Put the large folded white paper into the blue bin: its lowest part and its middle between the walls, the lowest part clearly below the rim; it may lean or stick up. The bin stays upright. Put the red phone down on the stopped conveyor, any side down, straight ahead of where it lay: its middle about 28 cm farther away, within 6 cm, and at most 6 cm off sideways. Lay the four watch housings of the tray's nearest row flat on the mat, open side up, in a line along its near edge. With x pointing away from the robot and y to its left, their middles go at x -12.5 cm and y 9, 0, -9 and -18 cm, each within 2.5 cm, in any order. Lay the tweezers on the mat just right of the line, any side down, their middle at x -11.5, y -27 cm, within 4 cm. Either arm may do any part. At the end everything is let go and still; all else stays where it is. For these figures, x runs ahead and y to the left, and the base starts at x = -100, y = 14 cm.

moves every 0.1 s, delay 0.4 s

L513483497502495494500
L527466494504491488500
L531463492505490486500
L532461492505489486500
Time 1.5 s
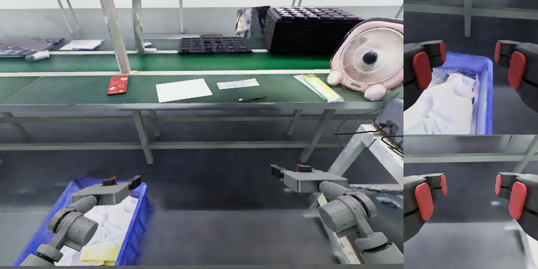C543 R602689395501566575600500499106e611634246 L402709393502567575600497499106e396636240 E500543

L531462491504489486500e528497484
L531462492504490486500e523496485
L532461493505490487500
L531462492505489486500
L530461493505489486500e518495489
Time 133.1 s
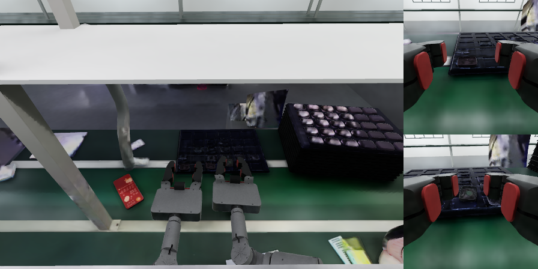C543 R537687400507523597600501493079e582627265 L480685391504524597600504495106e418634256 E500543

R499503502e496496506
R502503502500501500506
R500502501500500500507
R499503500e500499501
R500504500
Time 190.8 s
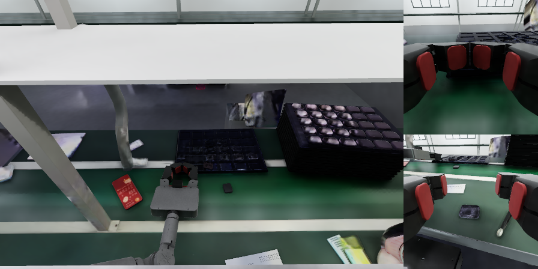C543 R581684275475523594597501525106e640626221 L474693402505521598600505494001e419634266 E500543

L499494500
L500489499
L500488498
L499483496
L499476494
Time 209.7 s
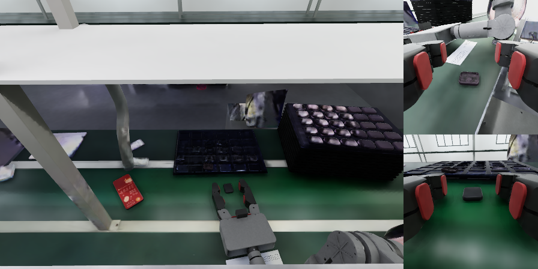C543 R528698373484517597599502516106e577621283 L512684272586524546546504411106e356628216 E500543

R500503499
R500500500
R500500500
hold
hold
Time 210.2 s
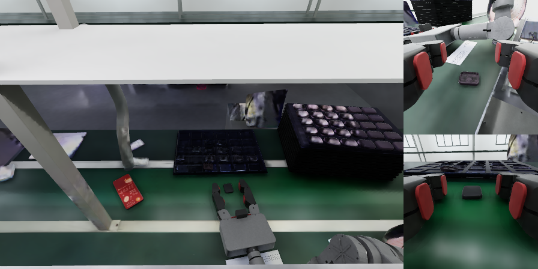C543 R528699373484516597599501516106e578622282 L512684272586524546546504411106e356628216 E500543

hold
R500501500500500500494
R500501500500500500494
R500500500500500500460
R500500500500500500460
R500501500500500500463
R500500500500500500460
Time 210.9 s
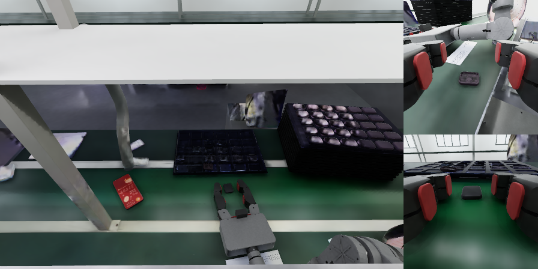C543 R528699374484516597599502516100e578623282 L512684272586524546546504411106e356628216 E500543

R500500500500500500471
R500500500500500500489
hold
hold
hold
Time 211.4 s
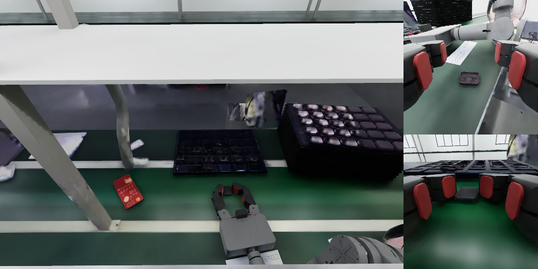C543 R528700373484517597599502516011e578623282 L512684272586524546546504411106e356628216 E500543

R500498500
R500497500
R500493499
R500488500
R500479501
R500471501e512487518
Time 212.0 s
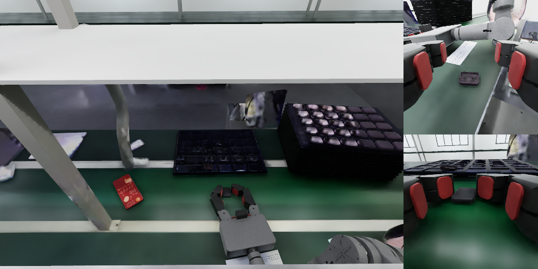C543 R528700373484517597599502516011e579622283 L512684272586524546546504411106e356628216 E500543

R501464495e514485519
R502460491
R501475495
R501492500
hold
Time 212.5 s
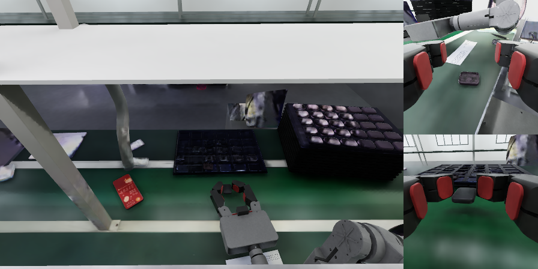C543 R528690372484518597599502516011e582618288 L512684272586524546546504411106e356628216 E500543

hold
hold
R499500498500500501497e500501499
R497501492498501506497e501503497
R495501483496502514497e503506495
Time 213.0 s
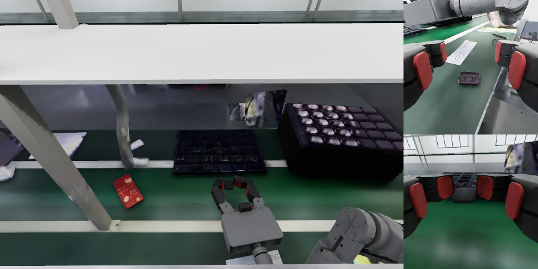C543 R528681371484517597599503516011e584614293 L512684272586524546546504411106e356628216 E500543

R492500476494503521497e505508492
R491499471492505526497e507510490
R492496468490507531497e508512488
R494492468490509535497e509513487
R497488469490511538497e510514484
R500485470490512540497e511514483
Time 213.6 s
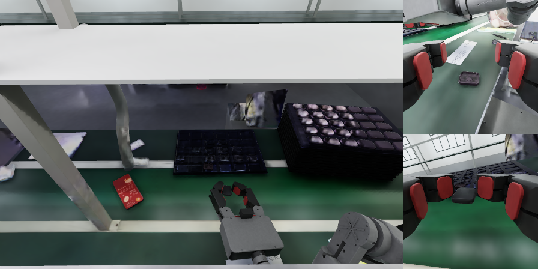C543 R525682361483521596594532510012e586618290 L512684272586524546546504411106e356628216 E500543

R506483473490514541497e512514482
R511482477490516541497e511514481
R515480481491518540497e510513481
R520480484492519538497e510512481
R523483488494518535497e511510483
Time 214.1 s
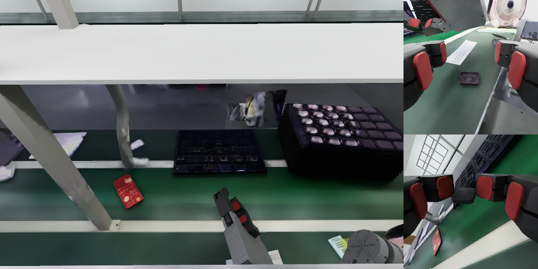C543 R524676346485528595556582485012e591624283 L512684272586524546546504411106e356628216 E500543

R525486490495517532497e511509484
R524488492496515527497e509507486
R521490494497513522497e507505488
R517493496498510516497e505504491
R511496498499506509497e503502494
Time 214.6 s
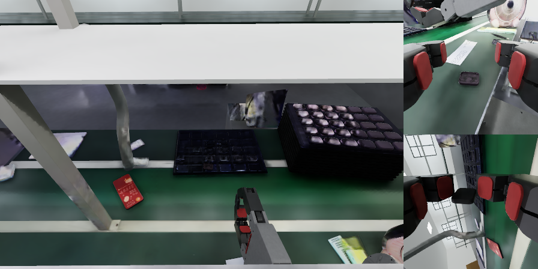C543 R535666337495534594475591466012e596630273 L512684272586524546546504411106e356628216 E500543

R504499499499502503497e501501498
hold
hold
hold
hold
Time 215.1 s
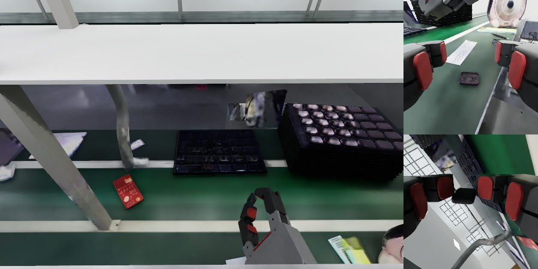C543 R542663335500537593449580468012e599633268 L512684272586524546546504411106e356628216 E500543

R501501498500501501497e500501498
R503506491499503505497e502504491
R506513482497504510497e506507484
R508519473496506514497e509509477
R511522466495508517497e509510470
R512523458494510519497e511510464
R513523453494511521497e511508459
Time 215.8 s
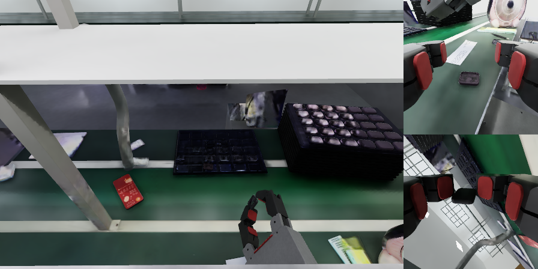C543 R544666331500539592442575469012e600634263 L512684272586524546546504411106e356628216 E500543

R513522449494512522497e513506457
R513520446493513522497e514503455
R512516446493513522497e513500455
R512512448494512520497e514497458
R511509452494512518497e512495462
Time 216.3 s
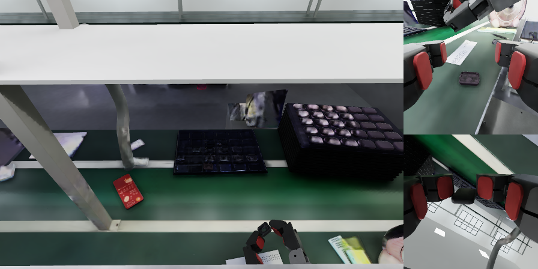C543 R550678309501549587414545476012e606638245 L512684272586524546546504411106e356628216 E500543

R509506457494511516497e510494466
R507504463495509514497e509494472
R505502474497507510497e506495480
R502500485499504505497e503497488
R500500494e501499495
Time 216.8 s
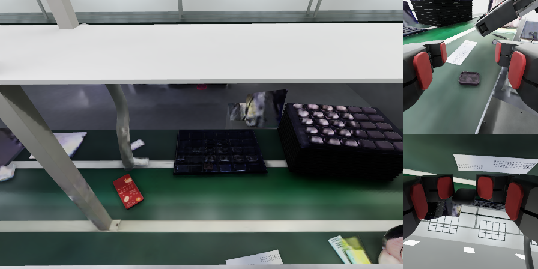C543 R556684283501559581400509495012e612638225 L512684272586524546546504411106e356628216 E500543

hold
hold
hold
hold
R499504500499500501497
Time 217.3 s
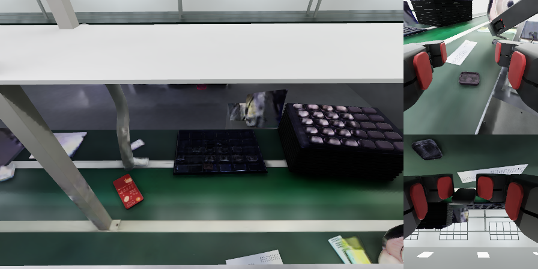C543 R558684275501561579400499501012e614636218 L512684272586524546546504411106e356628216 E500543

R498508500498500501497
R497509500
R498508500498500500497e507495489
R498507500e508494487
R497507499
R498506499499500500497
R499505500
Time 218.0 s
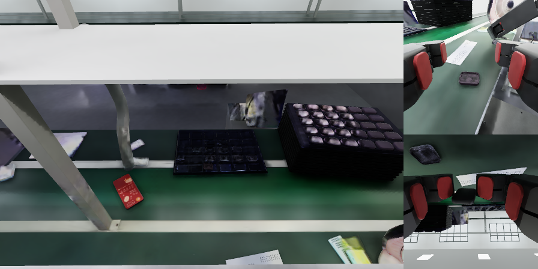C543 R557688276500563578400498502012e615636218 L512684272586524546546504411106e356628216 E500543

R499505500499500500497
R498505500e503497495
R499504500e503497494
R499503499499500500497
R499503500
